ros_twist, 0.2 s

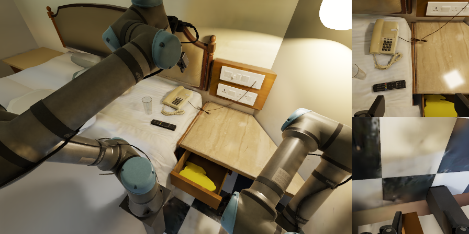R 220 -52 0, -29 54 -79, -96 -14 26, 54. L 372 313 710, 49 -1 -87, 0 -100 1, 88. Camera -206 -9 1044, 65 35 -68, 47 -88 0

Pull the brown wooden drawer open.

right_twist: {linear: {x: -0.019, y: 0.000, z: 0.003}, angular: {x: -0.02, y: 0.07, z: 0.04}}
right_gripper: {position: 0.053}
left_twist: {linear: {x: 0.000, y: 0.000, z: 0.000}, angular: {x: 0.00, y: 0.00, z: 0.00}}
left_gripper: {position: 0.088}
